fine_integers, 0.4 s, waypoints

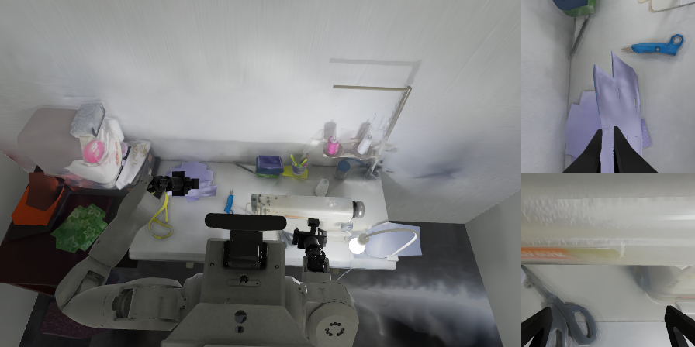R 363 -244 162, 78 0 -62, -2 -100 -2, 89. L 534 259 225, 43 -49 -76, -88 -4 -47, 9. Camera -100 -25 1420, 50 -1 -86, 3 -100 2
36310,-24441,16175,-28170,357,-13616,8931,53351,25918,22546,19777,-21680,10805,894

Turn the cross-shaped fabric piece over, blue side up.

36295,-24441,16157,-28177,356,-13600,8862,39269,25509,12306,19568,-22298,11928,0
